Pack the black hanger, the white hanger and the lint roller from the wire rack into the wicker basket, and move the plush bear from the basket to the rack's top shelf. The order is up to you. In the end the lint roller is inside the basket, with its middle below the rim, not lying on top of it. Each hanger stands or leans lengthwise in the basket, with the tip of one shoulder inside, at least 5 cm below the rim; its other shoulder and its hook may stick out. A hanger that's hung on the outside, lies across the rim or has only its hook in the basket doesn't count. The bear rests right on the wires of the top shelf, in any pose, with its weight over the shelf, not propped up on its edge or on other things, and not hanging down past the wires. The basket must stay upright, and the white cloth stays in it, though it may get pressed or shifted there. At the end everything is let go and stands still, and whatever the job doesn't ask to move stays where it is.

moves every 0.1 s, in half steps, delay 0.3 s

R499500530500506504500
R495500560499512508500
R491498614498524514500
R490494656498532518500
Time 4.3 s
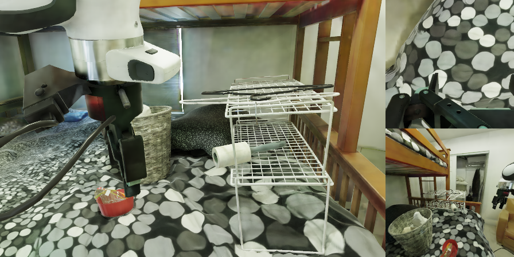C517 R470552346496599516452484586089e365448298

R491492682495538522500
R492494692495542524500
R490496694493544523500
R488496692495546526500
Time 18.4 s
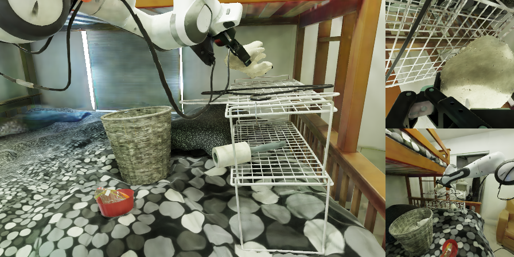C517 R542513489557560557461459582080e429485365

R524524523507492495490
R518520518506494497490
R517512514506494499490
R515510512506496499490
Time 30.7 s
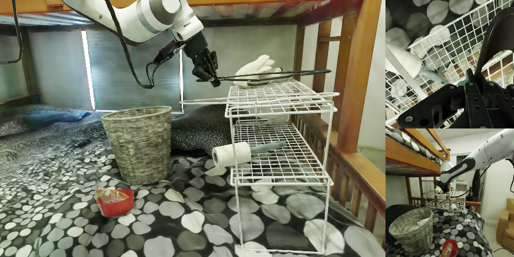C517 R516531466548586517545459580007e410468362

R506502503
R505500507
R505498507
R505498507
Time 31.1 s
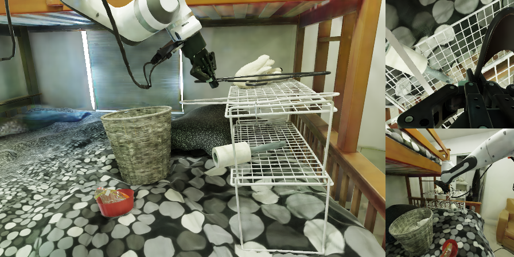C517 R515531464548587515545461581007e409467361

R505498507
R505498507
R505498507
R505498507
R505498507
R505498507
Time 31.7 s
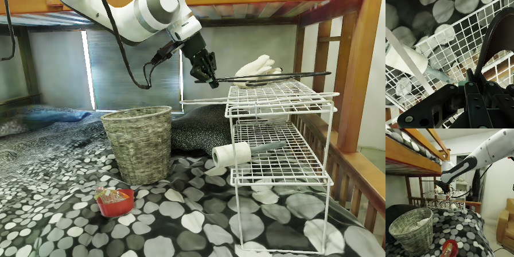C517 R515531464548586515545461580007e409467361

R505500507
R506500505
R504502504
R504502504
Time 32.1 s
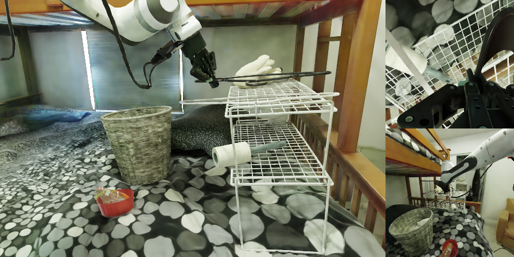C517 R515531464548586515545461580007e409467361

R502502502
hold
hold
hold
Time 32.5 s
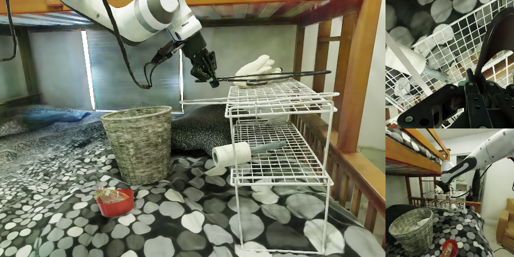C517 R515531465548586515545460580007e409467361

hold
R473484503504498504493
R449470506507498509493
R402444511514496518493
R360422512521494527493
R324410506524492533493
R305406496524492537493
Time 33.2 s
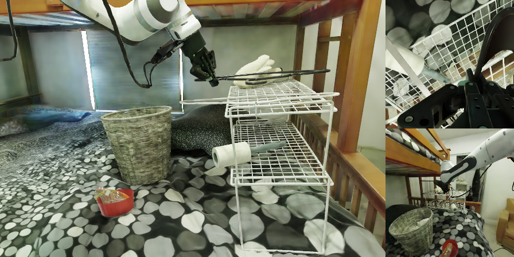C517 R514529466549586517545459580007e408466361

R298410489525490541493
R296416485525490541493
R298424487525488541493
R298430489525486541493
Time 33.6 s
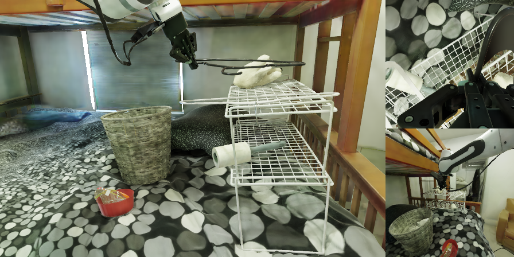C517 R495515473539587530547454575007e403460354

R295438495527484545493
R297442501529482546493
R302454507529478548493
R311464512531476546493
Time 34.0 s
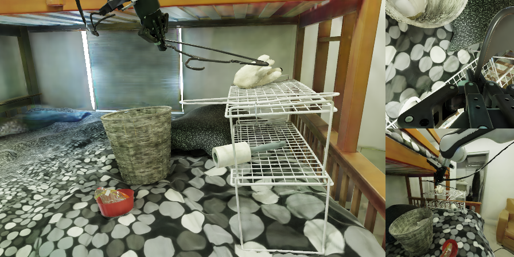C517 R470501476522587544551451570007e396453343

R327478520531476546493
R338488526531476544493
R349500531529478544493
R357508534529478544493
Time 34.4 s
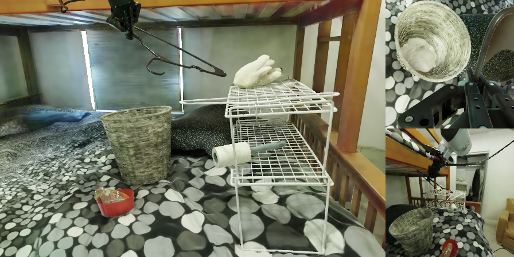C517 R443492481498581558557453567007e392449336

R367516539527482543493
R376522544527484541493
R396532548522490539493
R412542550516494538493
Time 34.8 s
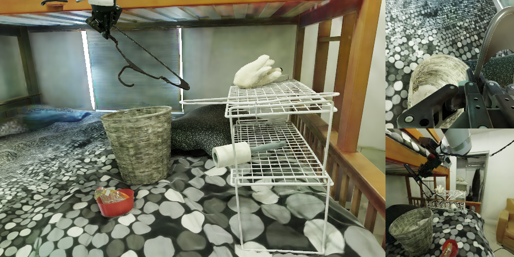C517 R422491488474569568561457567007e390449336

R434550551510500535493
R452554553504504535493
R473566557496512536493
R490572567490516537493
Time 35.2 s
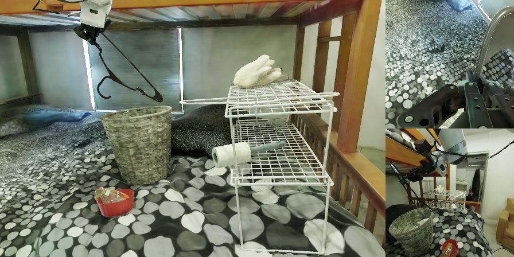C517 R408495495459556572565463566007e390450339

R512590586477524542493
R530606604469530545493
R542616622463530544493
R553622633459530544493
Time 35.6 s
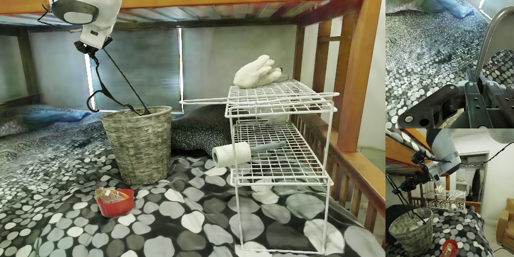C517 R404508503453551572574479563007e392454348

R553614631459524538493
R548604624462518534493
R536578605469512527493
R528558586475508523493
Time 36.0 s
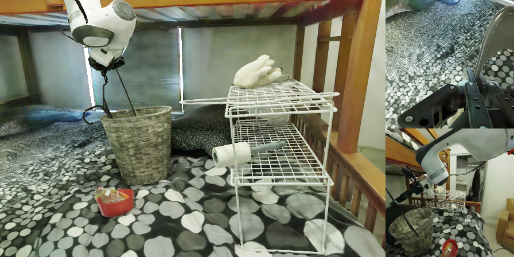C517 R410526517454555569585506552007e396465364

R519536567482504518493
R512522550486502515493
R510512537490500513493
R507506527493500511493
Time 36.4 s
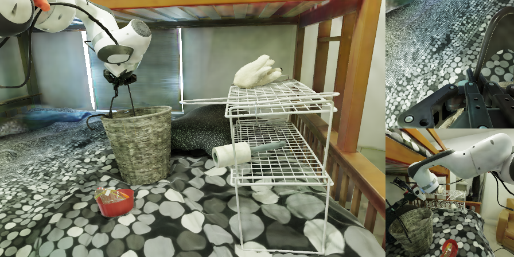C517 R416541530452561564587524542007e401484380

R506502519493500509493
R504500515495500507493
R501496508495498506493
R500494504
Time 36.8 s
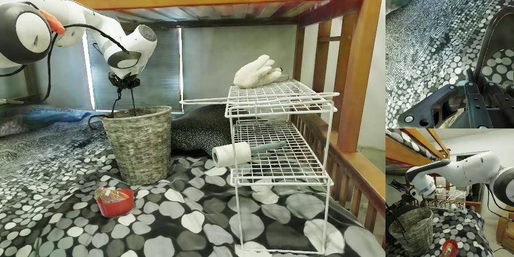C517 R417544535451562561587530539007e404496385

R498492500
R500492498
R500492496
R501492494
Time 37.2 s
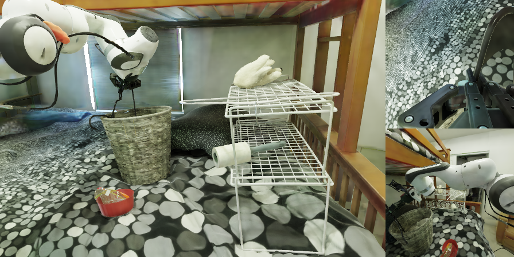C517 R417545537450562561587532539007e405501387

R501492494
R500494496
hold
hold
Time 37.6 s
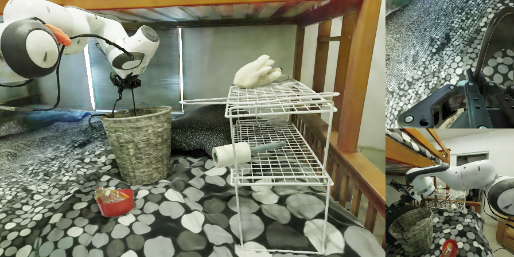C517 R417545537449562560586533539007e405502387

hold
hold
hold
hold
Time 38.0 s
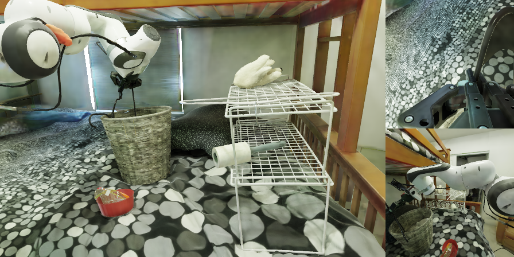C517 R418544537449562559586534539007e406502387

hold
R498498500502500500529
R500498500502500500529
R502498498502500500528
R502498498500500500518
R512490487500500498509
R521482474
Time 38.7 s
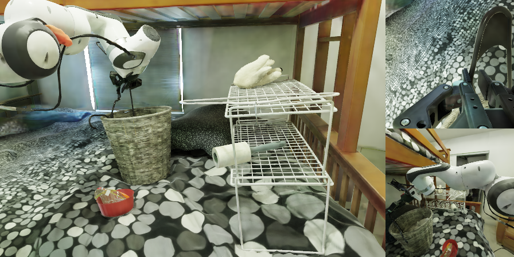C517 R417544537448562559585534539023e406502387

R536472448500500496500
R549464421501498492500
R564466379500496486500
R572472345496494479500
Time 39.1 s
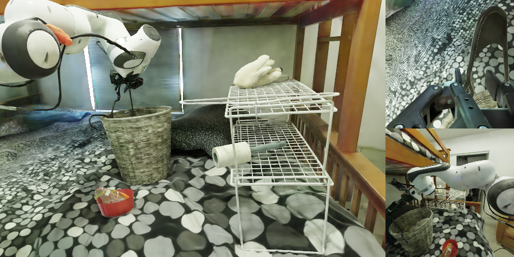C517 R418543536449562560586534539036e406501386

R576482315493492469500
R572492297492488463500
R568492290491486457500
R569490288490484450500
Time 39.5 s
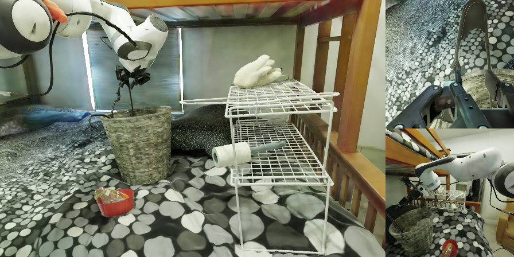C517 R429539526452565559587528540036e407488380

R572480291487480442500
R574474297485478438500
R577470304485476434500
R580472312486474432500
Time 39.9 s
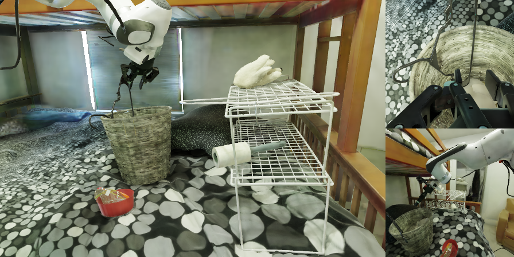C517 R443536501464578552588511545036e404470366

R586482317484474430500
R587490321484472430500
R592498327482472429500
R594502334482470431500
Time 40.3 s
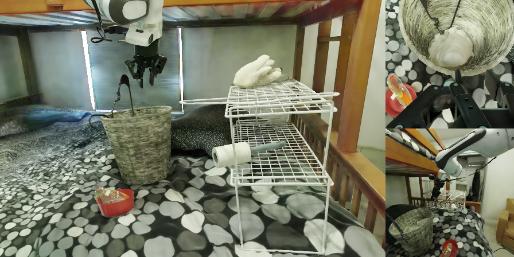C517 R459531477489591541582486555036e399457351

R590504349481470437500
R582506364482472444500
R569506387485474452500
R559508404486476460500
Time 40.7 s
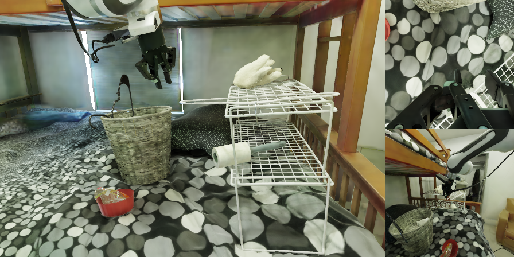C517 R477529455521593530566464566036e396451338

R545508423490480469500
R536508436491484475500
R526506447494488481500
R521506454496490485500
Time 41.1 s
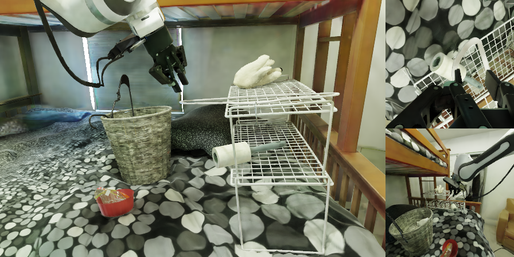C517 R490529440542588524548456576036e395448331

R515506459497492488500
R510506463499492490500
R501506470501494494500
R495506475
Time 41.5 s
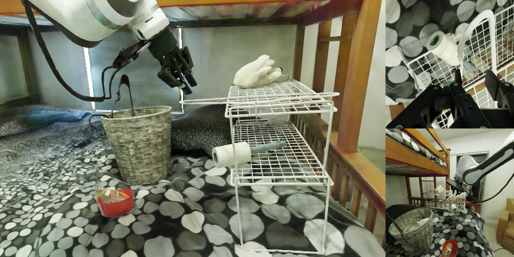C517 R497529434550584522538456581036e395448328

R490504481
R488504483
R488506483
R490506483
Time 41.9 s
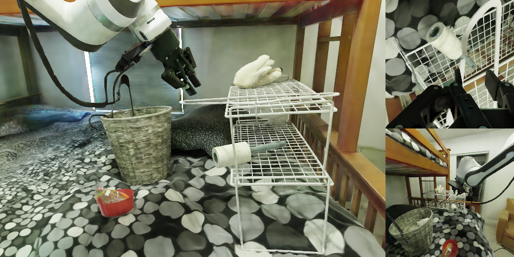C517 R499529432553582522535455582036e395448328

R494504485
R497500492
hold
hold
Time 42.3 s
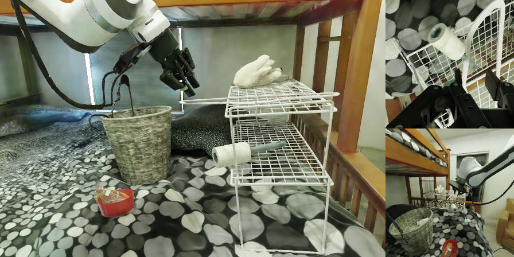C517 R498530431553582523535454582036e395447326

R502500504
R504502504
R504502504
R504502504
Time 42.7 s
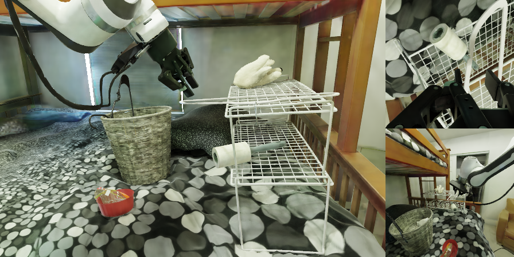C517 R497529430552582524535454582036e394447324

R504502504
R504502504
R504502504
R504502504
R504500504
R504500504
R504498504
R504496504
R502496502
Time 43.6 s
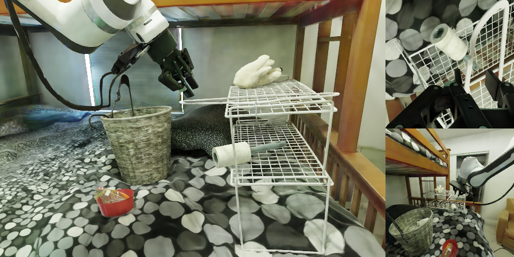C517 R497530430552582524534454582036e394447325

hold
hold
hold
hold
hold
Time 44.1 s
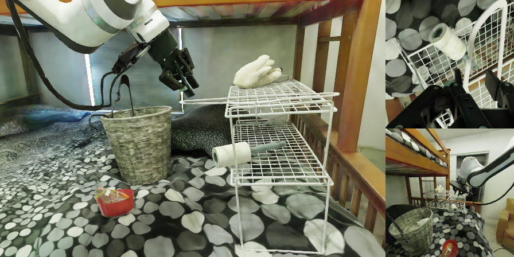C517 R498529430553582524534454582036e395447325

R516520504500498502500
R534540506500494502500
R543554511
R549562514
R545556515
R536546516
R528532515
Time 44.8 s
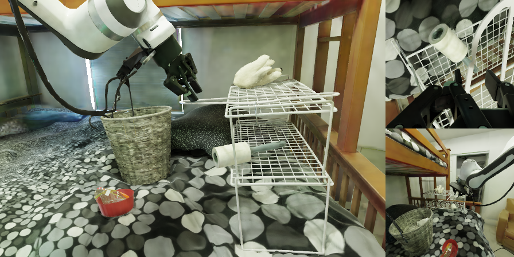C517 R501534431552582525532455583036e396448328

R523522513
R517510508
R512504503
R508498501
